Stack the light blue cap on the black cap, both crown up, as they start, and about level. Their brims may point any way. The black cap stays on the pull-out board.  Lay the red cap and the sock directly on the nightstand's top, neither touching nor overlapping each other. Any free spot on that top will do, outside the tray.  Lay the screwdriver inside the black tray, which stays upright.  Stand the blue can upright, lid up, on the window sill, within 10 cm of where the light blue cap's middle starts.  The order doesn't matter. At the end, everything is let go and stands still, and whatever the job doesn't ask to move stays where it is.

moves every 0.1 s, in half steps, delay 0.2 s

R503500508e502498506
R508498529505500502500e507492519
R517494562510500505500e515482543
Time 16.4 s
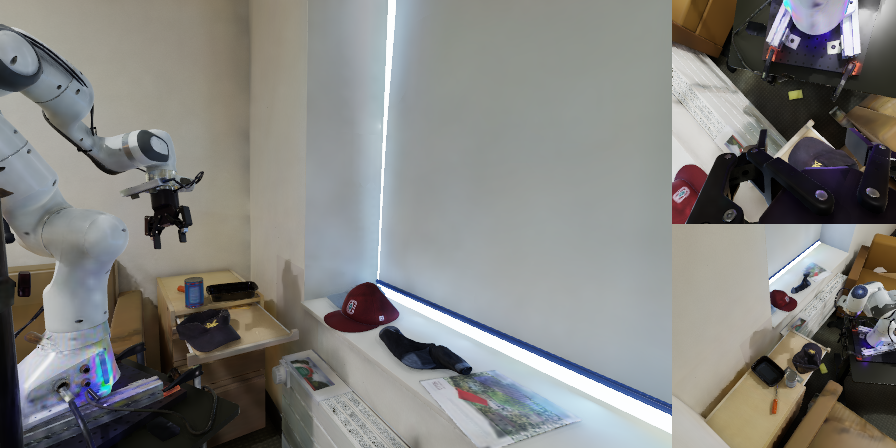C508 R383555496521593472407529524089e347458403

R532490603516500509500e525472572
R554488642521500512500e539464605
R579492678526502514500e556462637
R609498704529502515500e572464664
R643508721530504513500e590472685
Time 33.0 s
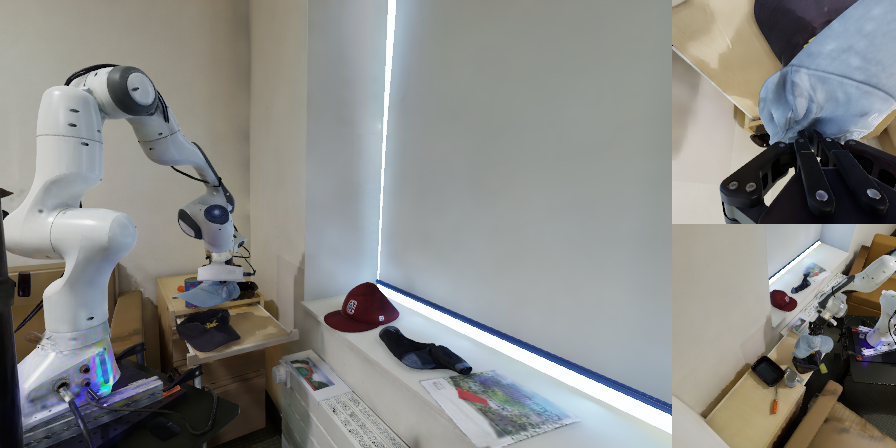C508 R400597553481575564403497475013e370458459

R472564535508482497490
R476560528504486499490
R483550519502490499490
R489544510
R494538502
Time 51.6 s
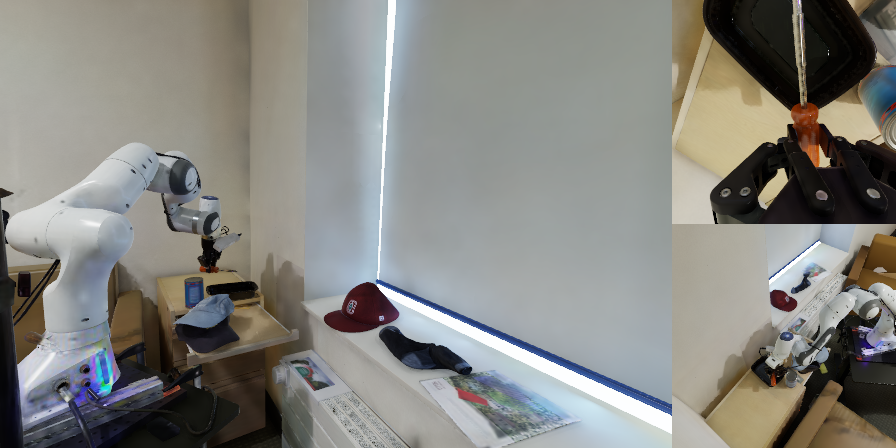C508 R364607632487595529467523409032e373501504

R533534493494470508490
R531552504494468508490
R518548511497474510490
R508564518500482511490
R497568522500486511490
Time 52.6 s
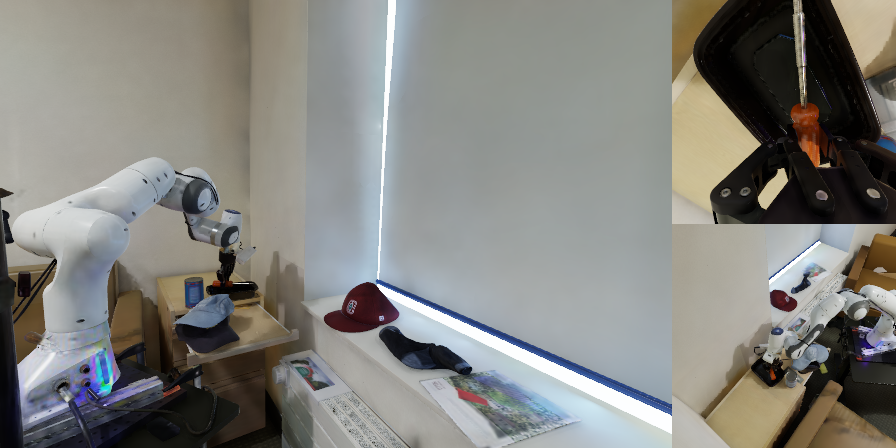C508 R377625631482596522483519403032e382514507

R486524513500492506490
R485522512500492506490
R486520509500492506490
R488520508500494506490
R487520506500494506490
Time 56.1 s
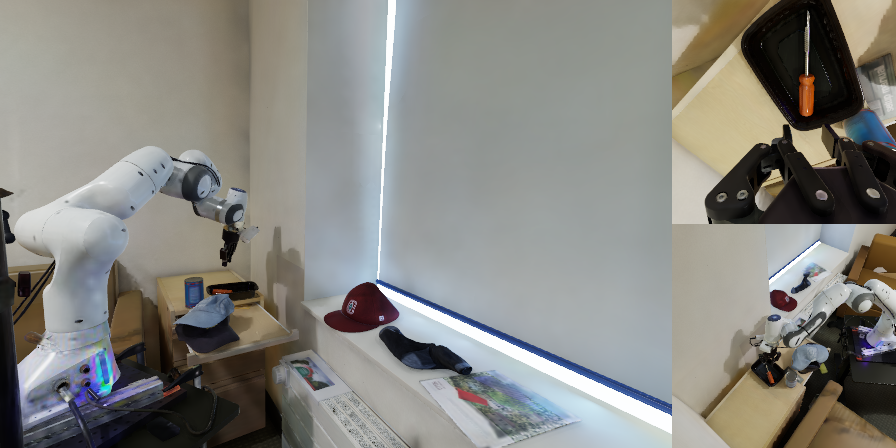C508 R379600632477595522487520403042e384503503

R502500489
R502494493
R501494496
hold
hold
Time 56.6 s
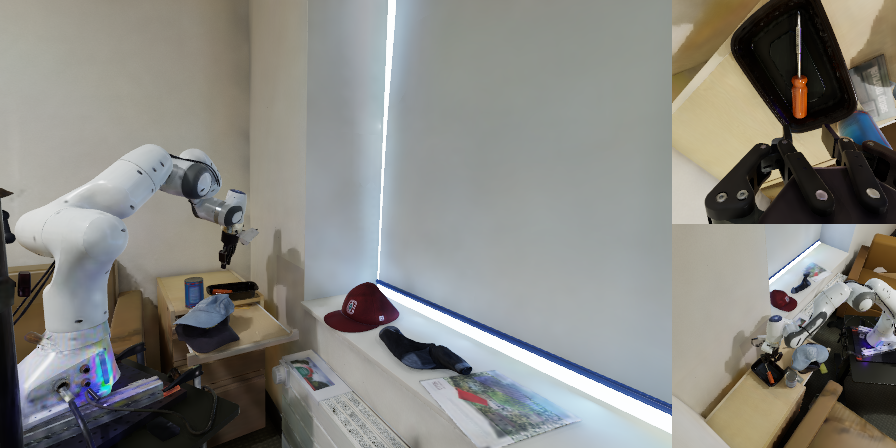C508 R379600630478595522487519403042e384501502

R503504501
R503504503
R503504503
R504502505
R501502504
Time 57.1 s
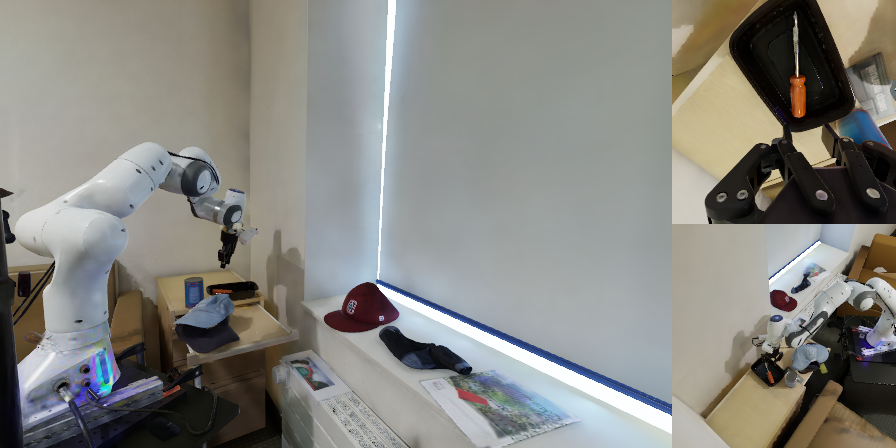C508 R379600629478595522486519403042e384500502

R499502504
R499502504
R499502504
R498502505e497506503
R492502503498504501500e494502502
R485504501498512501500e490498501
R478504497496520499500e485492499
R471504491496526499500e480484496
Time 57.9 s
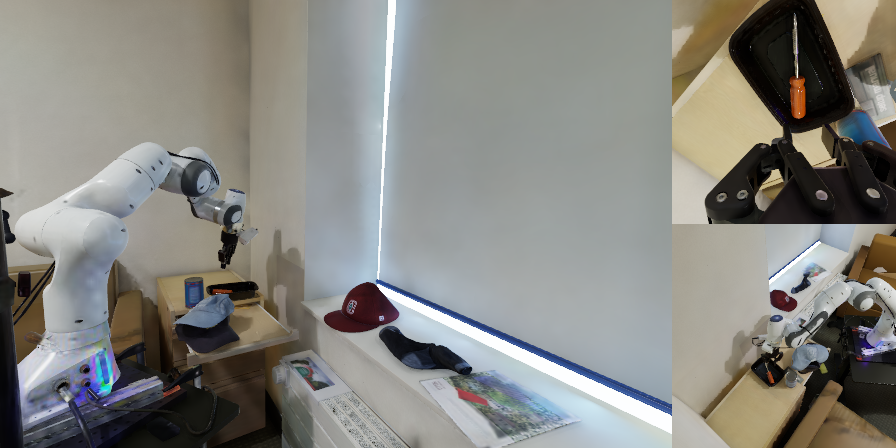C508 R378600629478595522484519403042e383500502

R466504482494532500500e475474494
R464504475493538498500e471464489
R460500465491544499500e467454484
R460496459491550499500e463446479
R460492452494554500500e462442475
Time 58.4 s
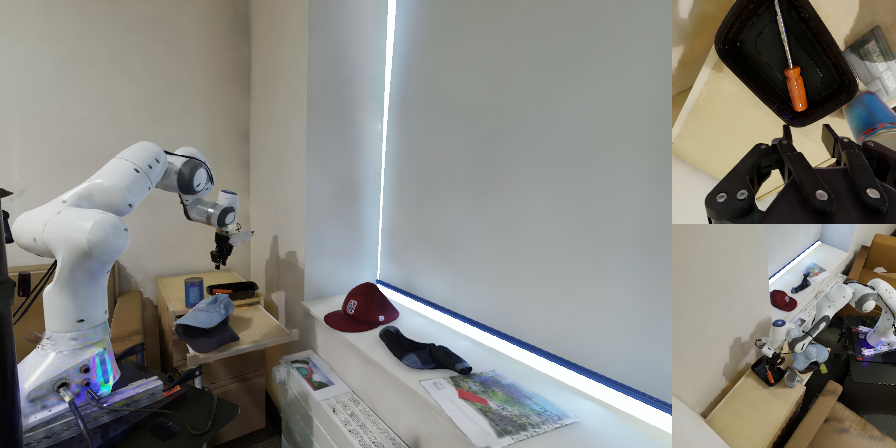C508 R371602629482595524464516408042e379498502

R463492447494558500500e460438471
R463490441494560502500e461436467
R466490438494562502500e460436465
R467488435497562503500e461436461
R471488434498562505500e463438460
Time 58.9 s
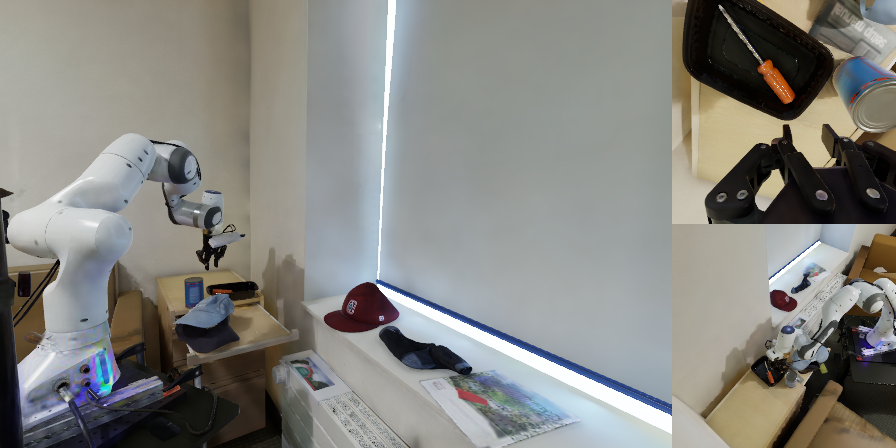C508 R363602624488596526432512427042e372491499

R472486431500560506500e464438457
R474486431500558506500e466442457
R476484432501556508500e468444456
R477484434501554508500e472448457
R480484437501550508500e475452458
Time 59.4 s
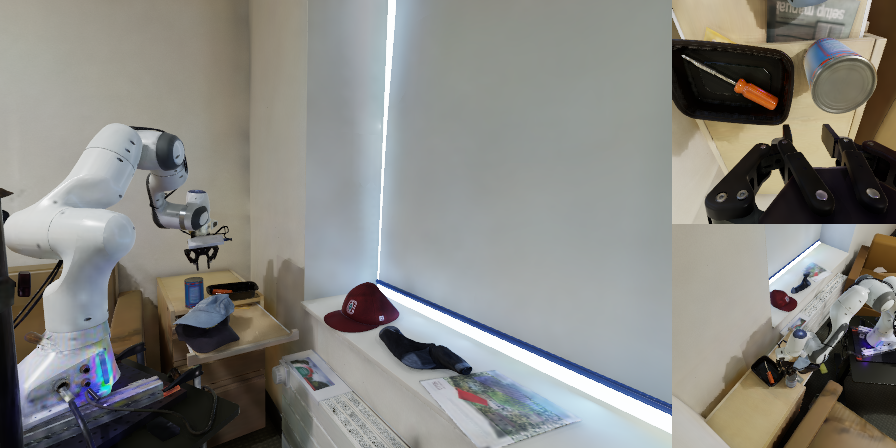C508 R357601617494595531409507460042e365483494

R482486441501544508500e480456460
R485488446503538508500e483462464
R487490451502530506500e486466467
R489492457501522504500e490472472
R492492465499514503500e492478477
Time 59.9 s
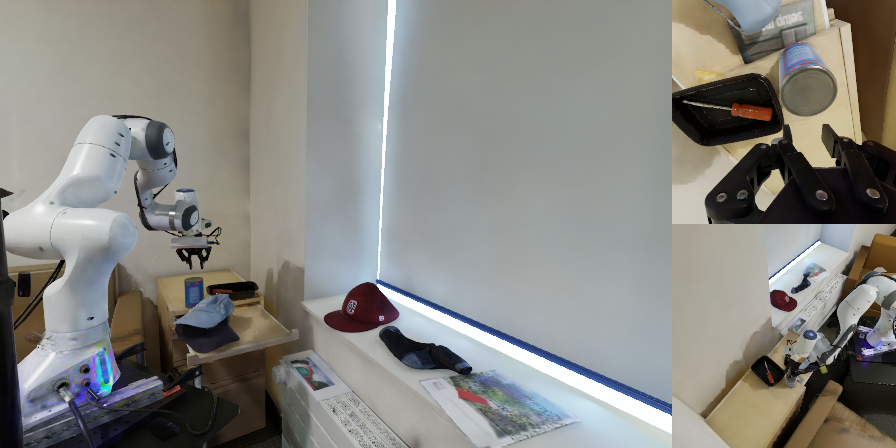C508 R354599610497594534401501488042e361478490

R493494473498506501500e496484482
R495496480
R495498485
R495498485
R494498487
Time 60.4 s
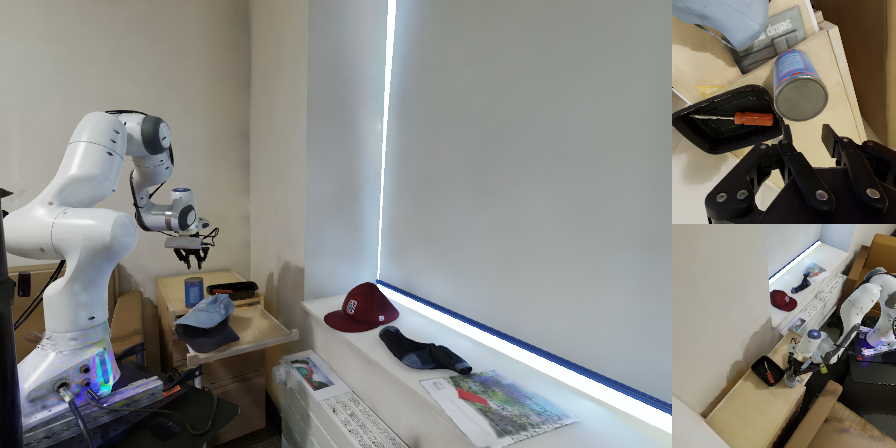C508 R354598607498594535400499495042e360475487

R494498487
R495498491
R496498495
hold
hold
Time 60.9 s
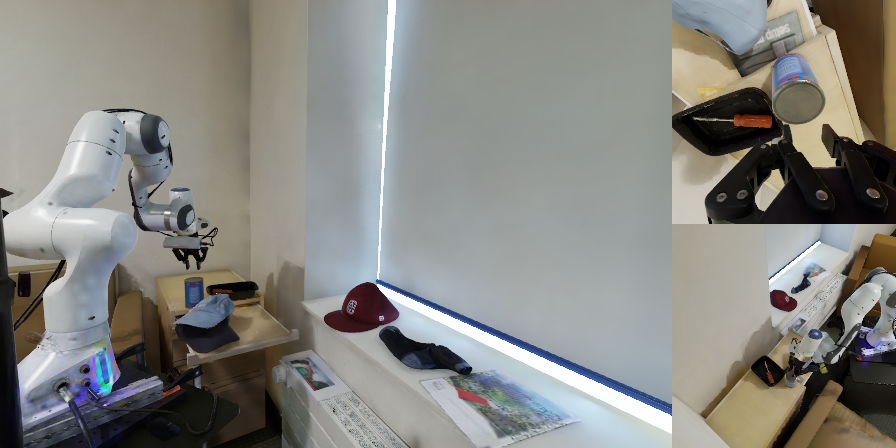C508 R353598605498594534400499494042e360475487

hold
hold
R503514501506500500540
R503526501513500500540
R503536503520502502540
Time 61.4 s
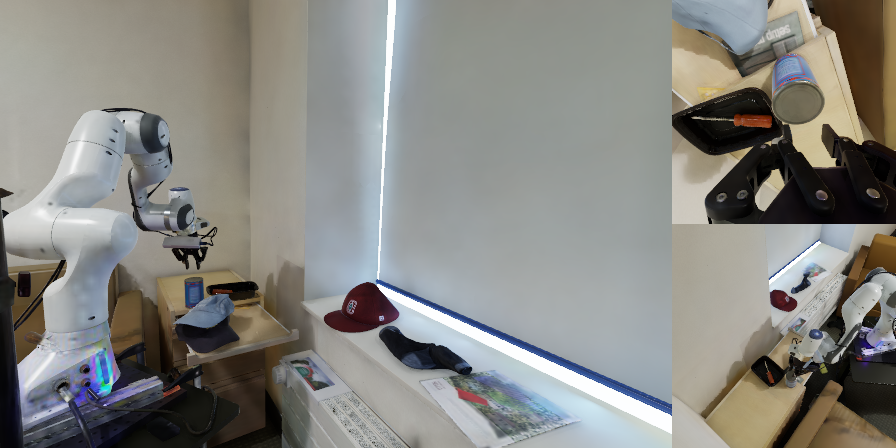C508 R353598605498594534400500494044e360475487

R505546502523502500535
R506566504522502501526
R506576506520500502516
R505572509515500501507
R506568513511500500500
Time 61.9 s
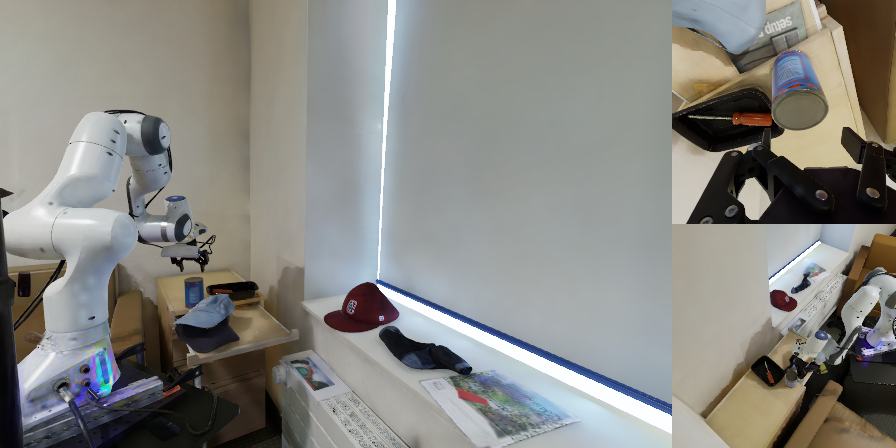C508 R353604604497589546400500495089e360477489

R505558515506500500500
R505550515
R504542518
R505536521
R504532524
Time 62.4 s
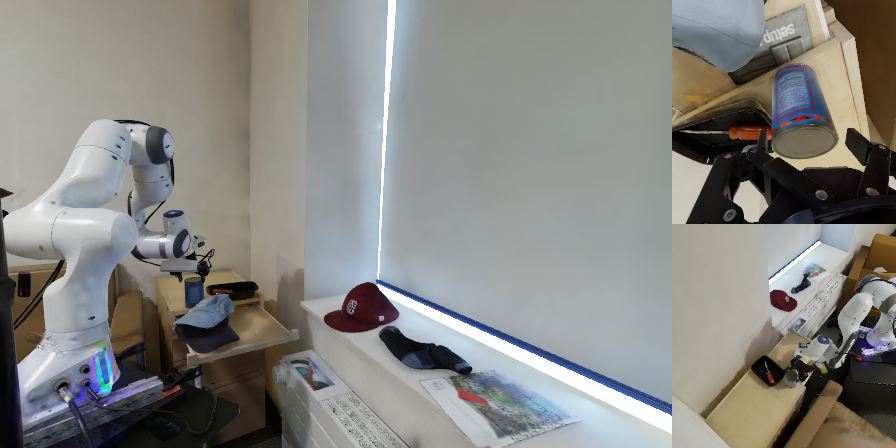C508 R353614603497587548400500495089e360482493

R504532524
R504532524
R504532524
R504528524
R504522524
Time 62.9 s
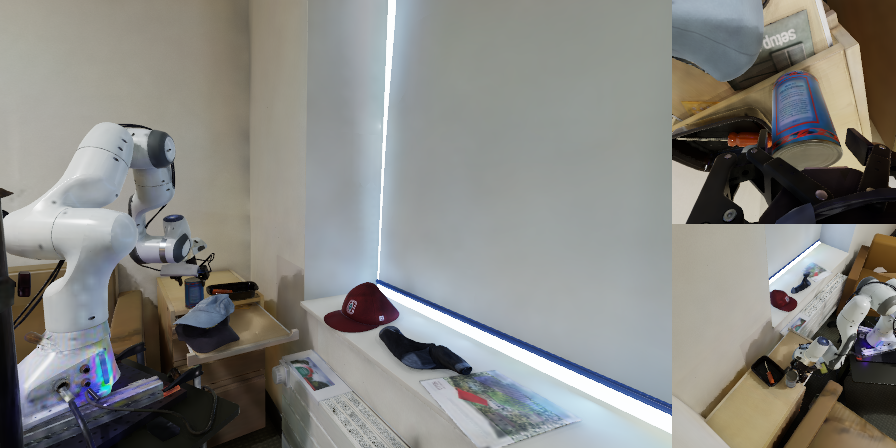C508 R353617603497587548400500495089e360484495

R504518524
R504514524
R503512522
R505512520
R505510513
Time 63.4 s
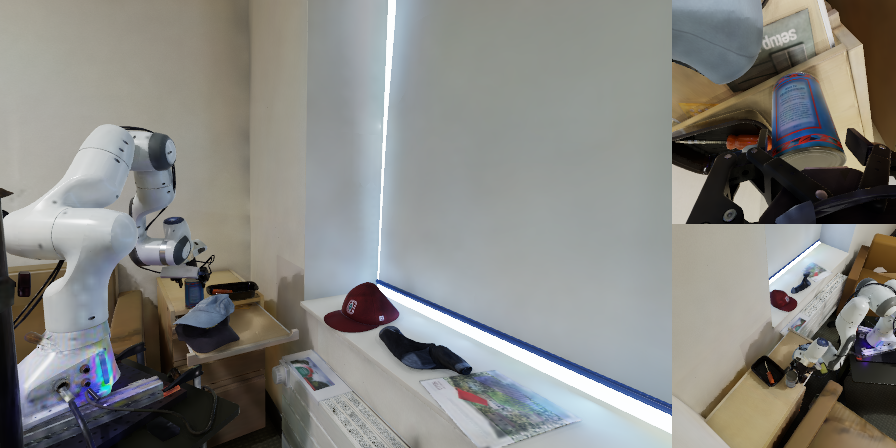C508 R353619604497587549400500495089e360486496

R505506507
R505502502
hold
R501496497
R501496496
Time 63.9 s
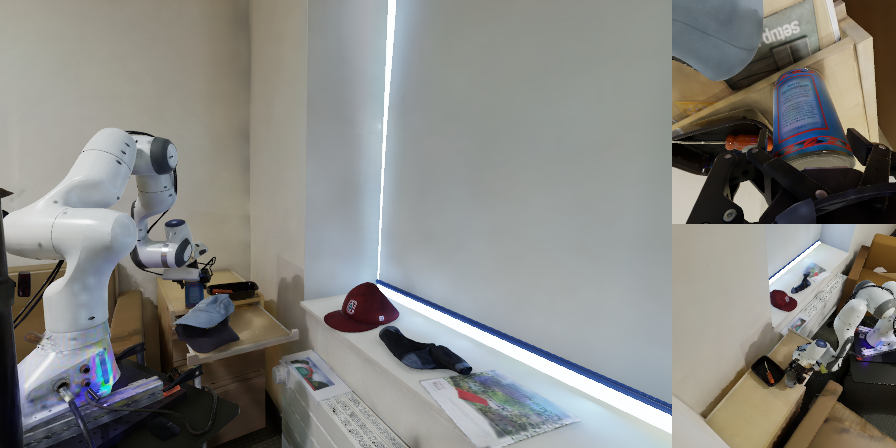C508 R354621606497587550400500495089e360488498

R499496496
R499496496
R499496496
R499496496
R499496496
R499496496
R501496496500500500460
R501496496500500500460
R501496496500500500460
R501498496500500500460
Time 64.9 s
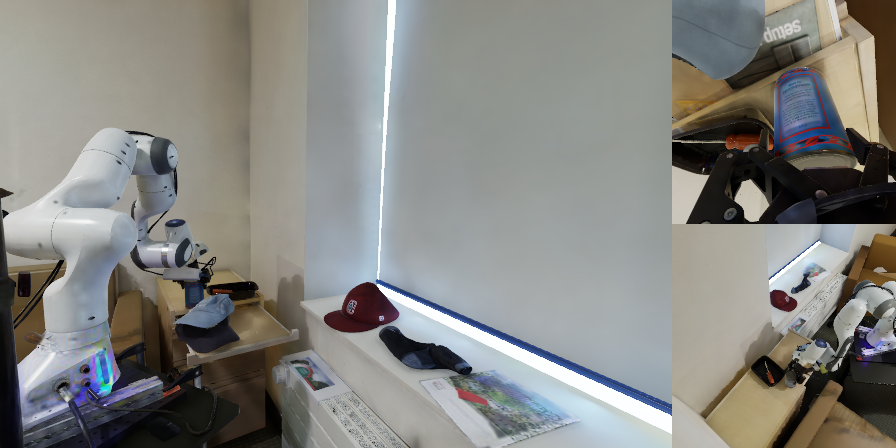C508 R354620606497587550400500495076e360488498

R501498496500500500460
R501498496500500500460
R501466496500500500460
R501436496
R500398489
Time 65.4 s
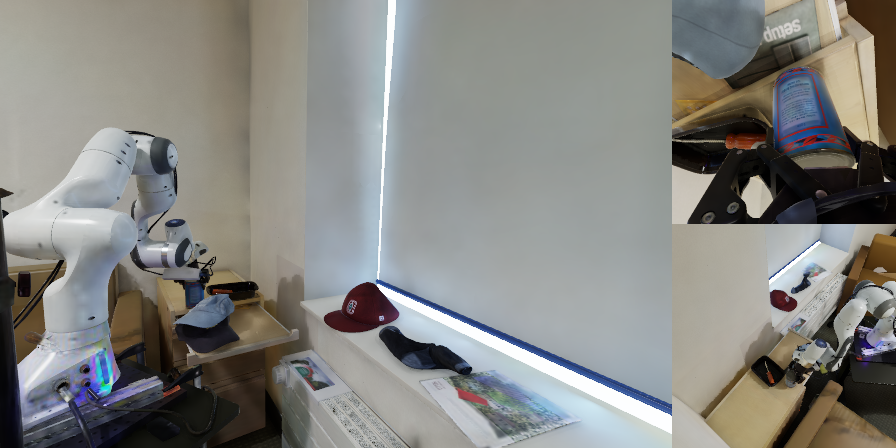C508 R354620606497587550400500495075e360487497

R500368483
R501356472
R501360461
R503398465
R502438474
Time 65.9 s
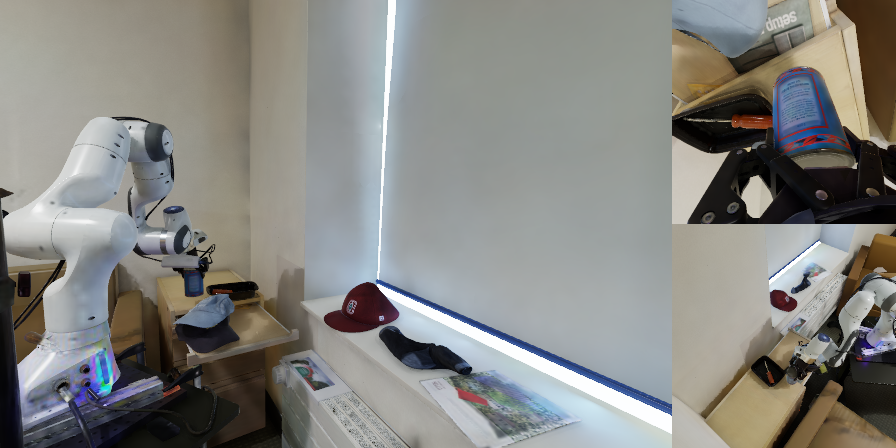C508 R354603604497586551400500495075e360478490

R502470487
R501486497
R500490506
R500486511
R500486513
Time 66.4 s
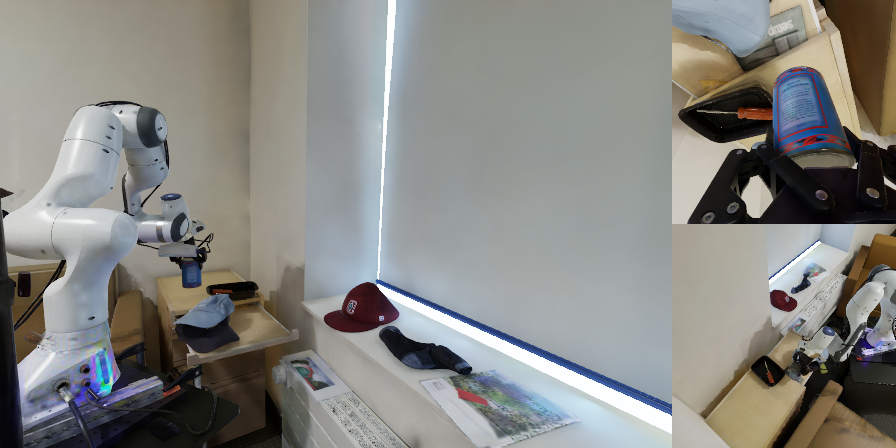C508 R354597599498587550400500494075e361471482

R500486513
R500488511
R499494509
R498498505
R496502501
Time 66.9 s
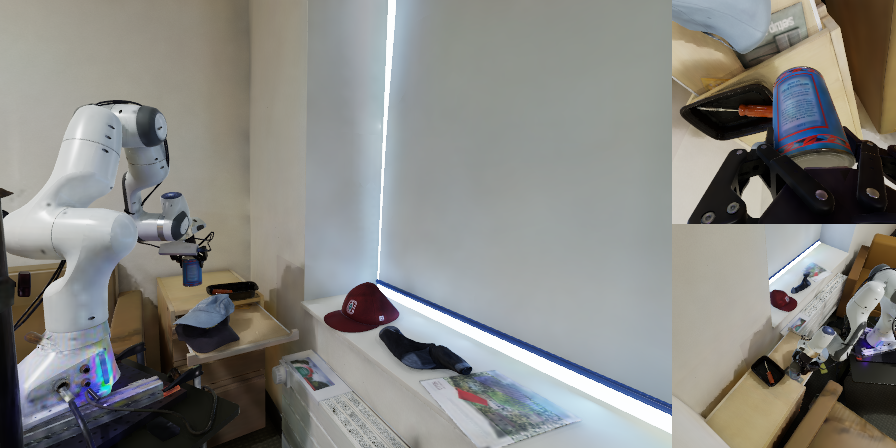C508 R355595600498586550400500495075e361471482

R496504501
R498504501
hold
hold
hold
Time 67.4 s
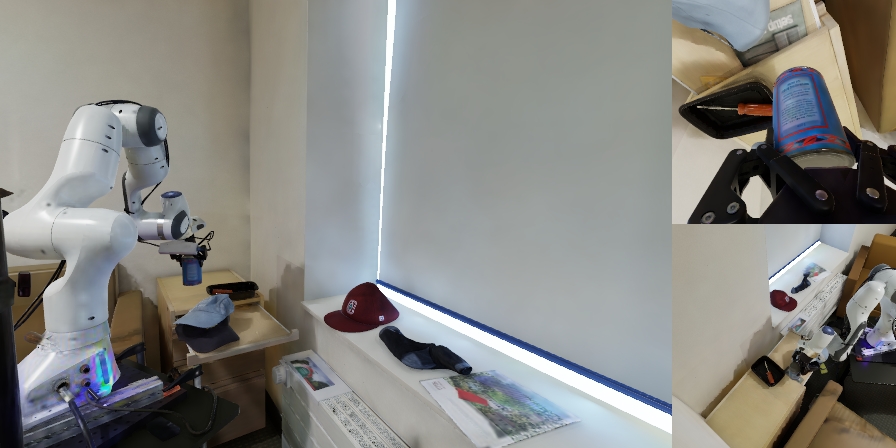C508 R354595601497587550400500495075e362471482

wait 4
R516502503498502501490e503502503
R561500506497508499490e520502502
R628496509497514497490e543502502
R706492507495522498490e570502499
R774488496492530496490e591502494
R712488494495522498490e572502494
R730486479496524499490e578502486
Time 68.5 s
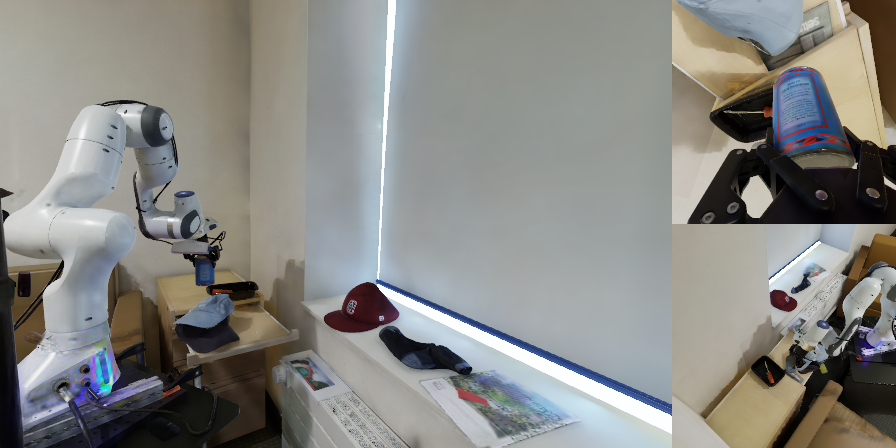C508 R379595601503588547400500506075e368471481

R743486456494528502490e583502477
R776484429493532505490e594502467
R711486444497524503490e573502473
R716484427497524503490e573502466
R699486416498522505490e568502464
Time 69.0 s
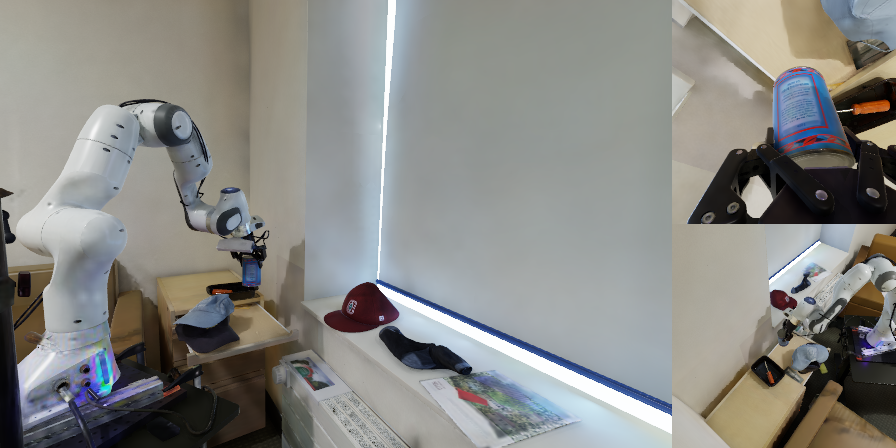C508 R430592591512590542403501526075e384470477

R692486408498522507490e567502460
R674486410499520504490e558502461
R623488434499514504490e543502470
R559494469501506502490e523502486
R510500499
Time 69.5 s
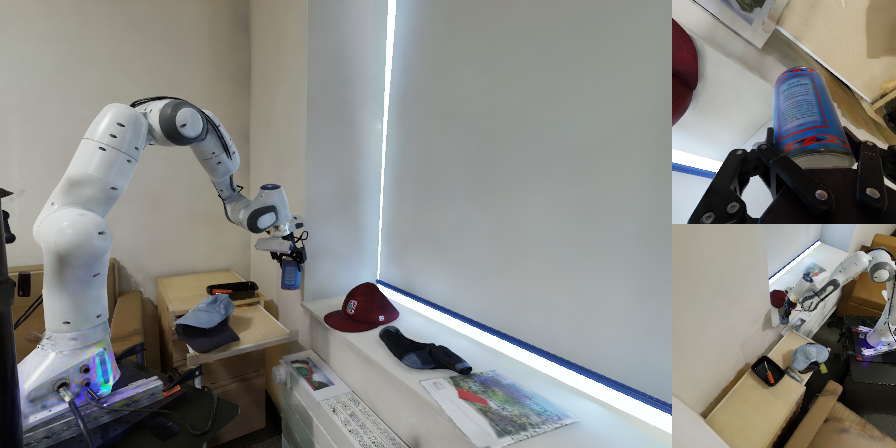C508 R467589572517591539409499540075e396470470

R486502515
R484504516
R494502508
R501502504
R503502503
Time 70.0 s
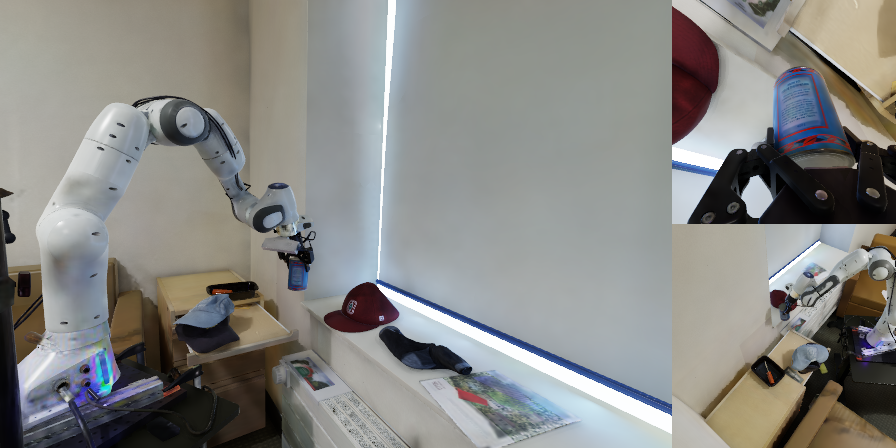C508 R468588572516591539409498540075e398470468

R503502503
R503500503
R503500501
hold
R530504508500502500490
R558508520501504497490
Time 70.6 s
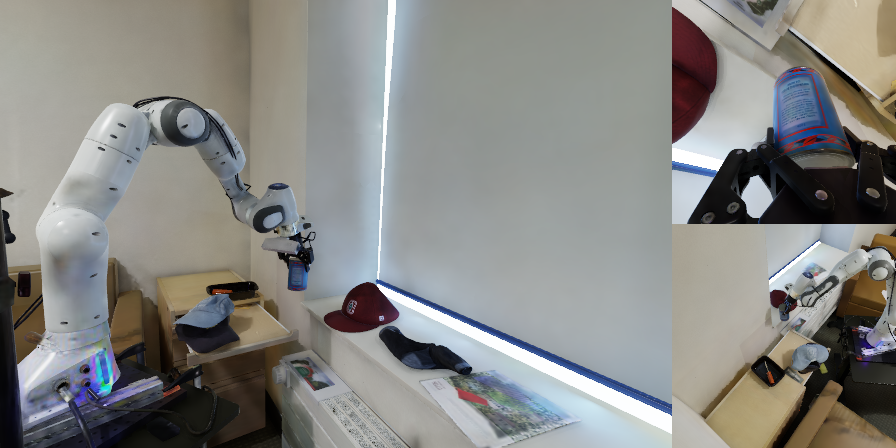C508 R468589572516591540409498540075e399471469

R567512523
R580516529502504499490
R586520534502504499490
R585518536
R591518536504502499490
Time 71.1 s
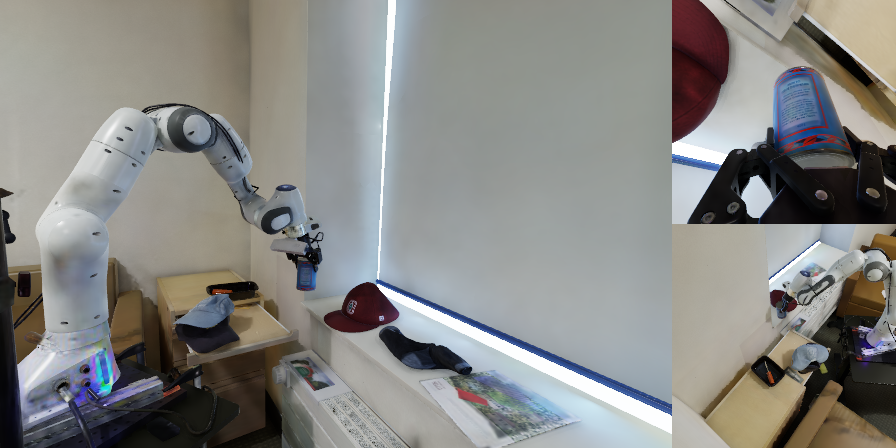C508 R478590576518590540410499543075e403476472

R595518537503502497490
R593518536503504497490
R595520537
R596520539502504499490
R593518537
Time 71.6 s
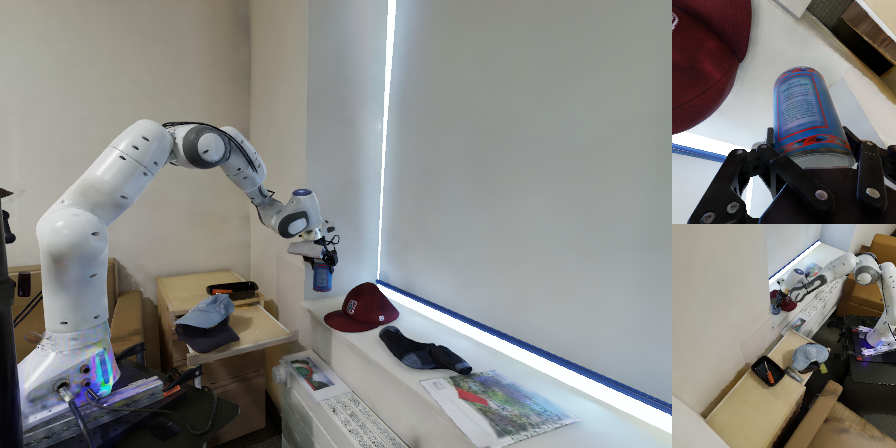C508 R494592582521588542411499545075e410486477

R598520538503504497490
R602520537
R599522535502504495490
R590534532
R576542529
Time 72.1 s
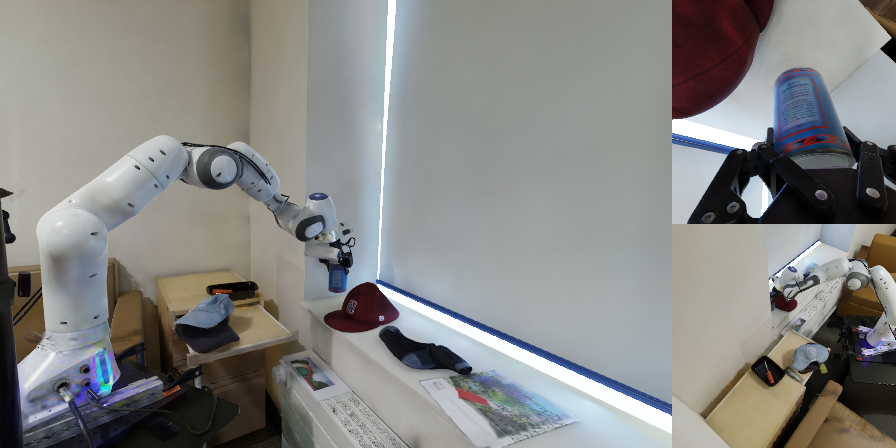C508 R508594588522587544412499547075e416499481

R564548525
R553544520
R545534514
R536528507
R528524501
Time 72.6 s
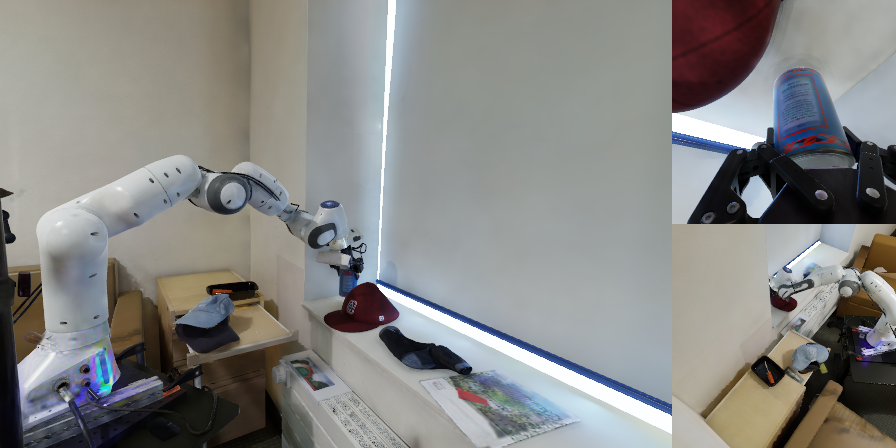C508 R517601593523587544412499547075e420514485

R520522497
R517522494
R514524493
R513524494
R513520494
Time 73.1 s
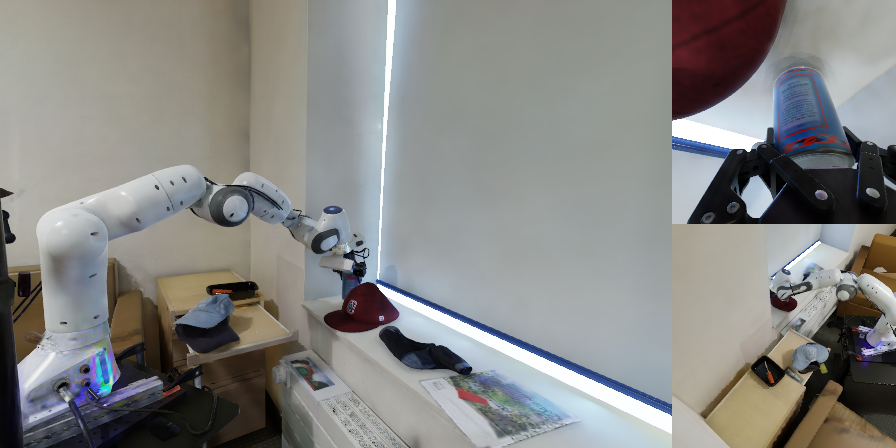C508 R519605594523586545412499547075e422521486

R513514494
R513508494
R510504492
R509504490
R509504490
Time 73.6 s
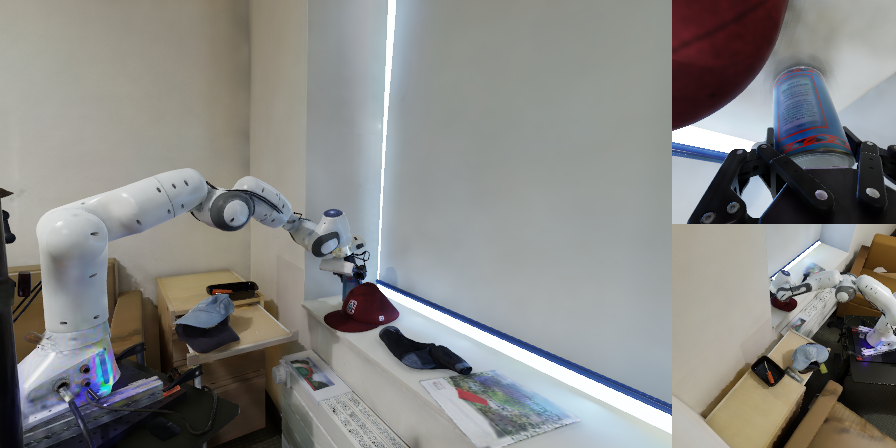C508 R519607594523586545412499547075e422523486

R509504490
R507504491
R506502494
hold
hold
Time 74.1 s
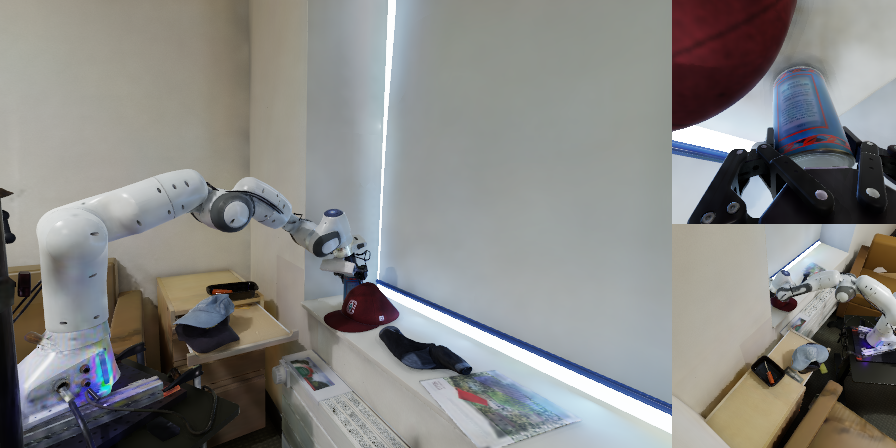C508 R521608593524587543412501547075e422524486

R497500503
R497500503
R497500503
R497500503
R497500503
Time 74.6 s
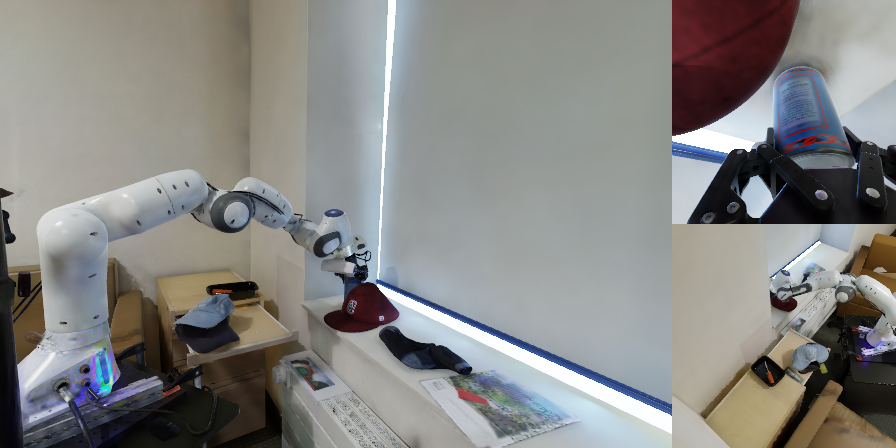C508 R521608593524587543412500548075e422524486

hold
hold
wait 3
R500500500500502500514
R500500500500502500514
R500498500500502500514
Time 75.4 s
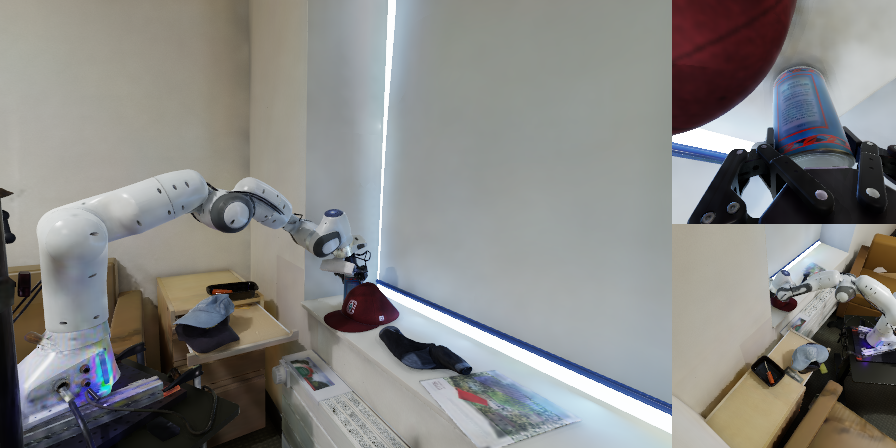C508 R521608593524587543412500548075e422524486

R499500498500500500508
R487482481
R475456464
R469418454
R464386445
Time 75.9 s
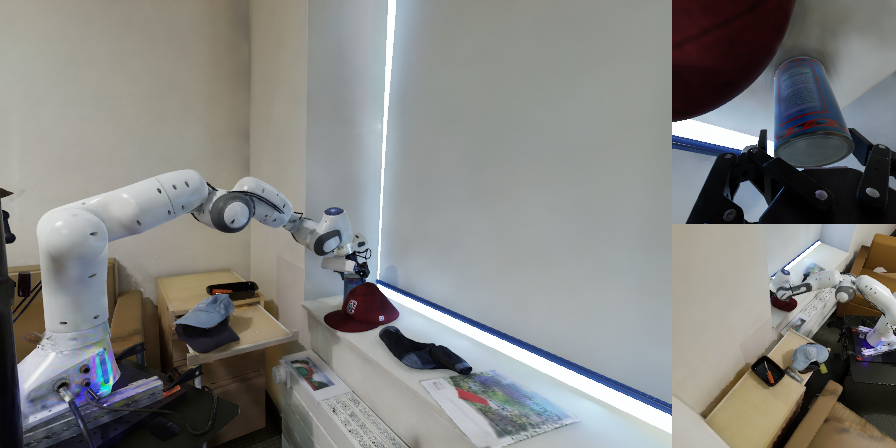C508 R522605594525586544413500549088e422520485

R460372440
R456376439
R456422446496498506500
R458468453494498506500
R463502462494498508500
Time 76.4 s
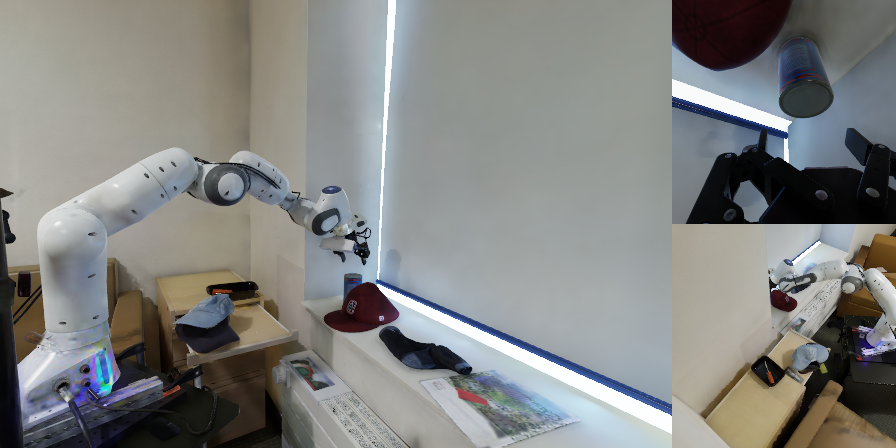C508 R521581590527585545413502549088e420505481

R471520470496500508500
R476520474496500506500
R481514477
R485508482
R487506486
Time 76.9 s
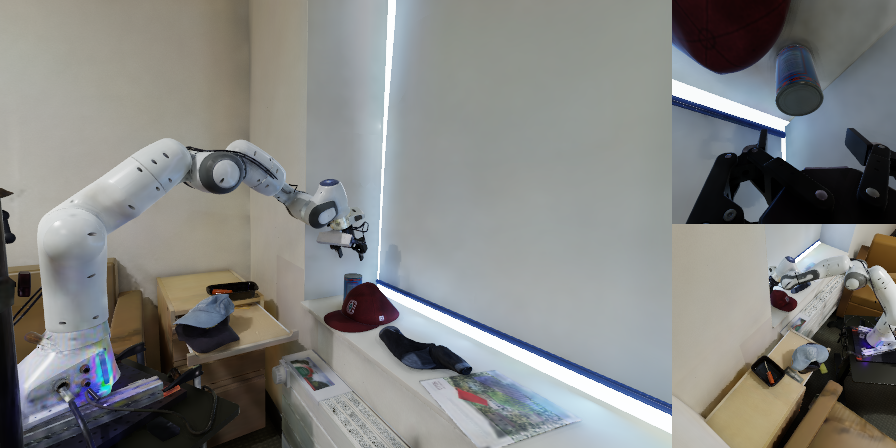C508 R518581587525586544413501549088e418498479

R490506491
R494508496
R498506501
R503504501
R506502504
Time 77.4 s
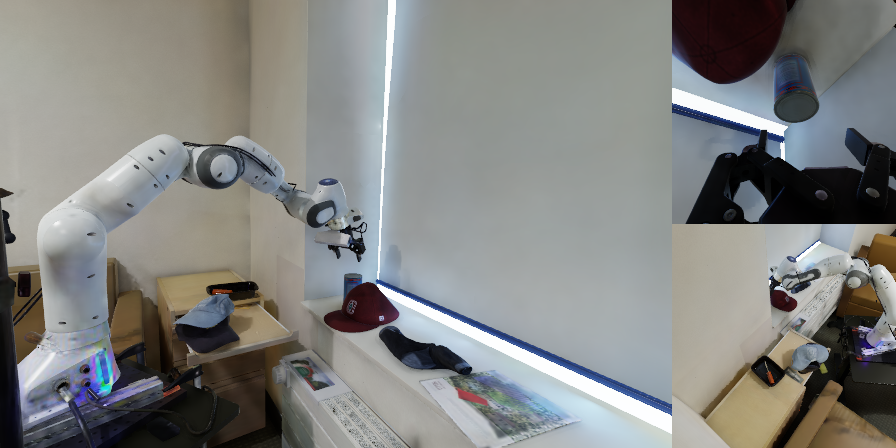C508 R516581584524587543413500549088e417496478

R506500504
R506500504
R504500505
R503500503
R503500503
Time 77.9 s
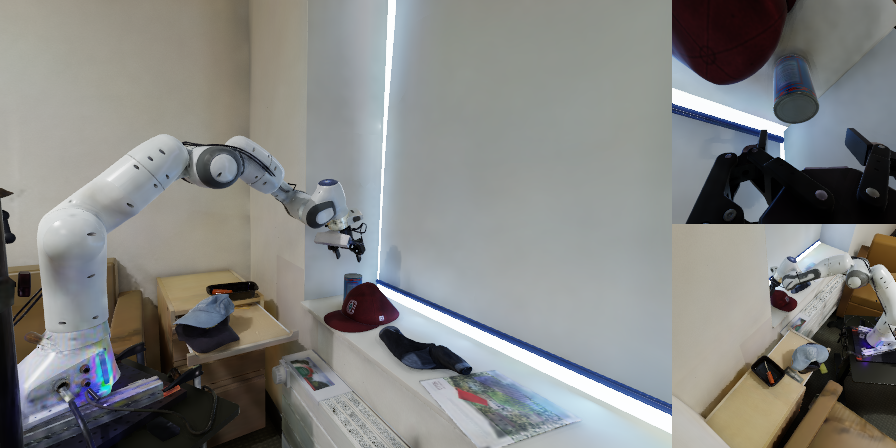C508 R516581585524587543413500549088e417496478

R503500503
R503502503
R503502503e503504501
R506504498501504502500e504506501
R508506493501510504500e504506499
R514510485501516508500e506506498
R517514475500526513500e508508497
R520518466500534517500e509508497
R524522458498540520500e509508497
R525524449495544523500e511508494
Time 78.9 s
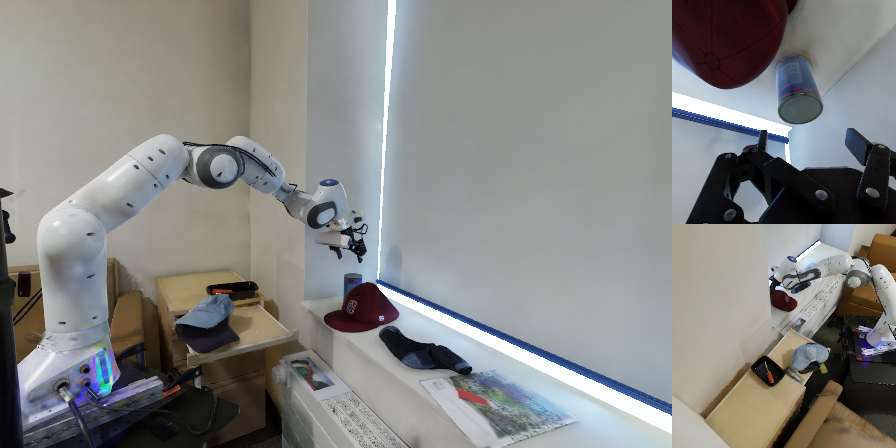C508 R518582582525587542417496556088e418496478

R527526444493550523500e511510494
R530526439493556523500e513510494
R534526433493560523500e514512493
R535528429493564523500e514514493
R536528422491568524500e516514492
